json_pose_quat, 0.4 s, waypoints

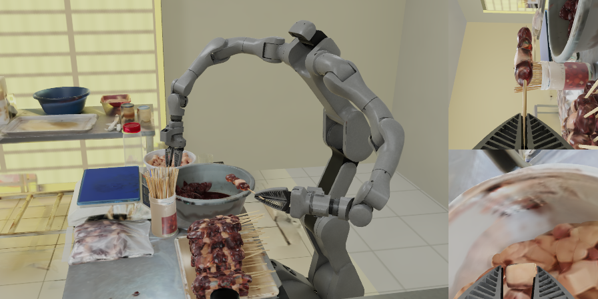R 508 -340 46, 14 11 -98, 64 -77 0, 33. L 384 404 225, 77 -64 -1, -1 1 -100, 2. Camera 968 1692 905, -32 -88 -34, -94 34 0
{"right": {"position": [0.508, -0.340, 0.046], "rotation": [0.029, -0.938, -0.336, -0.083], "gripper": 0.033}, "left": {"position": [0.384, 0.404, 0.225], "rotation": [0.298, -0.300, 0.643, -0.638], "gripper": 0.002}}

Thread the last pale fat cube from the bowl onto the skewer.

{"right": {"position": [0.510, -0.338, 0.048], "gripper": 0.031}, "left": {"gripper": 0.000}}
